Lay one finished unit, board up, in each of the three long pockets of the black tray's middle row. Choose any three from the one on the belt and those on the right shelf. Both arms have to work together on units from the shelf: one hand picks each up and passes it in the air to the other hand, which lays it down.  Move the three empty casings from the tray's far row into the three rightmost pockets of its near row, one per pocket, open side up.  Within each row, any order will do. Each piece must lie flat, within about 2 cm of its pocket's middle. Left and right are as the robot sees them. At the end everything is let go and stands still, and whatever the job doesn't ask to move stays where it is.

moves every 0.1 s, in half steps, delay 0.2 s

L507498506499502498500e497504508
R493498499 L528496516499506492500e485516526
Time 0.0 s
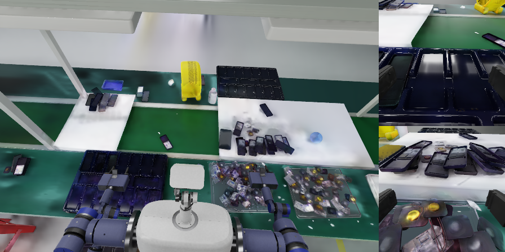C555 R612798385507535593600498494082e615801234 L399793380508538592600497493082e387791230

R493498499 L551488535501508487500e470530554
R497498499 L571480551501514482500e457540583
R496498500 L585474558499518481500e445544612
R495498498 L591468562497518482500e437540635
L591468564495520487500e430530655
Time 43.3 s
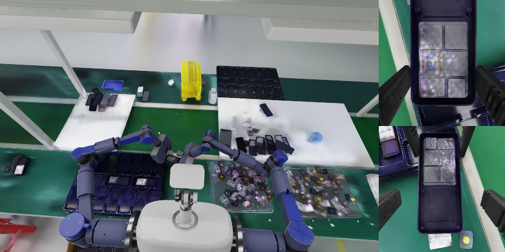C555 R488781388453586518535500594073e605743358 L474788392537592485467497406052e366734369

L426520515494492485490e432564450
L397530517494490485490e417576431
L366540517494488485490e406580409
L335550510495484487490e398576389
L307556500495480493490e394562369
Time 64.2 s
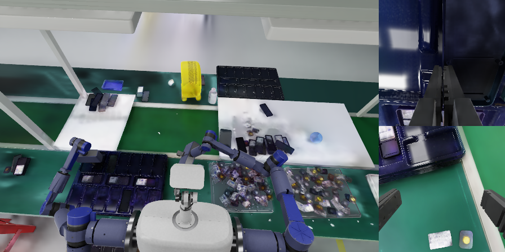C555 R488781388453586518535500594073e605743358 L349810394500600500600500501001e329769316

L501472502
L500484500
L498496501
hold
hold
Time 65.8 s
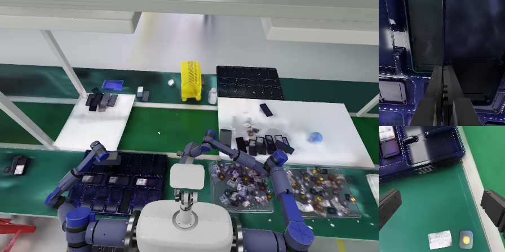C555 R488781388453586518535500594073e605743358 L384802386497600505600503502001e333768325

L606504406499506498500e524500531
L594504398499506498500e526500530
L579502393497506499500e525498529
L564502393497506499500e524498527
L548502398497506499500e521498524
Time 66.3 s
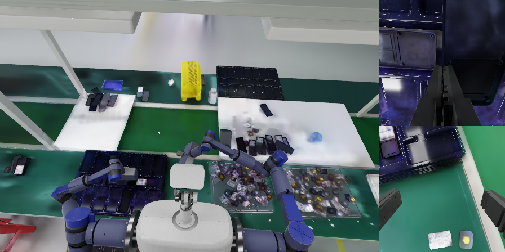C555 R488781388453586518535500594073e605743358 L412803362499600505600501499001e339768333

L534500404495504498500e518498518
L522500417496504500500e515498515
L514500434496504500500e514500514
L508498451e510500509
L503498471e505500507
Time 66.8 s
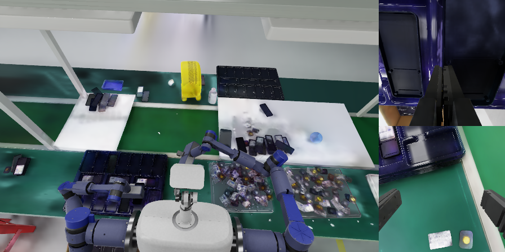C555 R488781388453586518535500594073e605743358 L422804337500600501600500495001e344768338

L500500489e502498504
hold
hold
hold
hold
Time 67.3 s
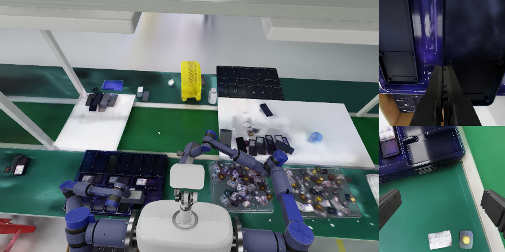C555 R488781388453586518535500594073e605743358 L423804332500600501600500494001e345768339

L501512497
L500522494
L498526490
L498528490
L498528490
L500518494e501520476
L499516498e502522478
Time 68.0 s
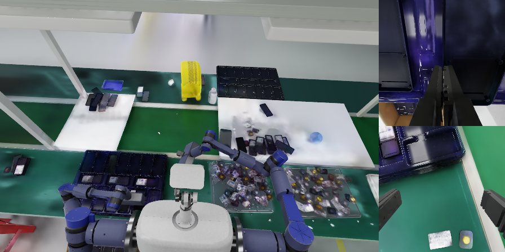C555 R488781388453586518535500594073e605743358 L423809330500600501600500494001e343769336

L501520497
L499512498
L499508498
L500510500
L500510500e502514484
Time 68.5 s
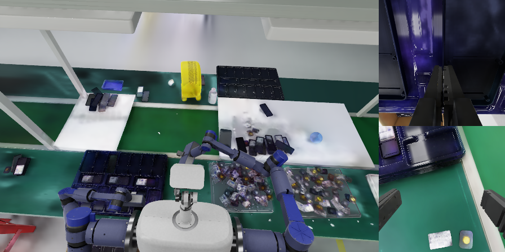C555 R488781388453586518535500594073e605743358 L424813330501600501600499494001e343773331

L500506500e504518483
L501504497498500501514
L504502500500500500509
L504488500
L502476499
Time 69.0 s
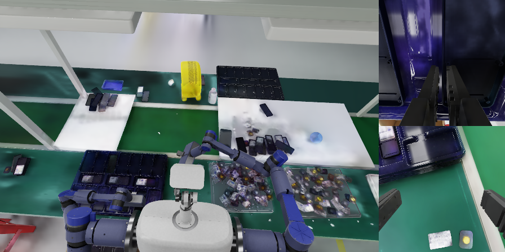C555 R488781388453586518535500594073e605743358 L424815330501600501600499494009e343775329

L500476500
L501476502500500500509e516504513
L501472502500500500509e518502516
L502480499
L500492500
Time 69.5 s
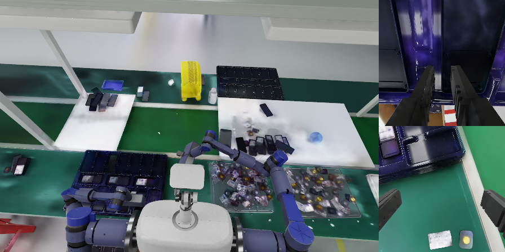C555 R488781388453586518535500594073e605743358 L424810329500600500600500494016e346775332

hold
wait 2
L499500507e500500500
L497502523e491498495
L489506546e482494488
L481508569502500499500e472492479
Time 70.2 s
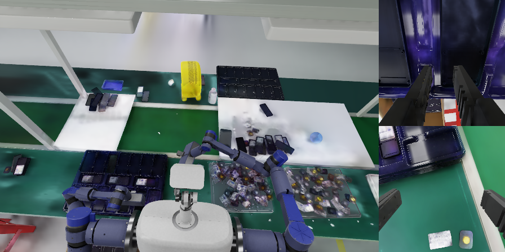C555 R488781388453586518535500594073e605743358 L424808330501600500600499494018e346775333

L467506587504498498500e465488473
L453504602506496498500e458486467
L436502611506496498500e455484465
L416500617507498497500e455482460
L401496617508498499500e455480458
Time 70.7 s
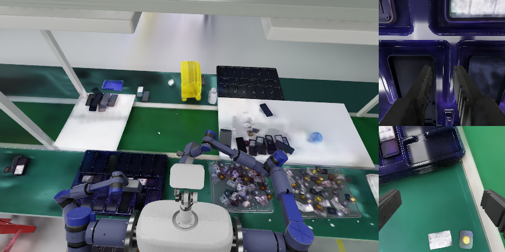C555 R488781388453586518535500594073e605743358 L416809352502600504600499493018e339772327

L388492611509496501500e458480461
L380486602511498500500e462480461
L378482587511498500500e465480463
L386482569510498502500e469482467
L400482552508498503500e477484475
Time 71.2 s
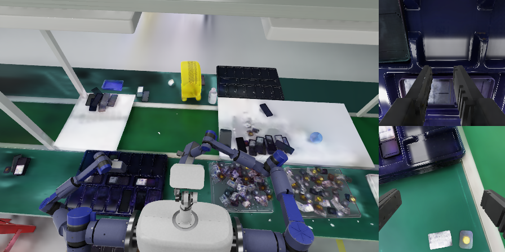C555 R488781388453586518535500594073e605743358 L388806381503599512600498493018e328767317

L422486537505498502500e483488479
L453492522e490492487
L482496508e495498493
hold
hold
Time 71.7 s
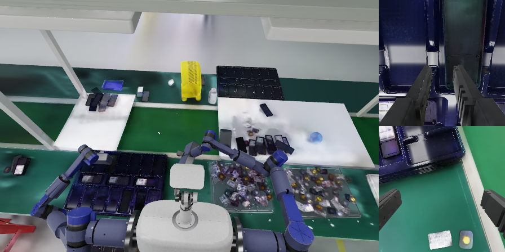C555 R488781388453586518535500594073e605743358 L368803392501599517600500494018e324764312

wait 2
L502512499494498500500
L504524500487496499500
L505526502485496500500
L505524502485496500500
L507526501485496500500
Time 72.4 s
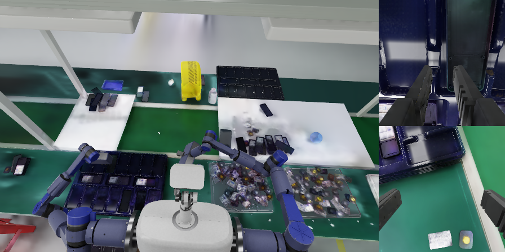C555 R488781388453586518535500594073e605743358 L368806392501599511600500496018e325765314

L506526500486496502500
L503522501492498501500
L501520502
L500516500
L500512500
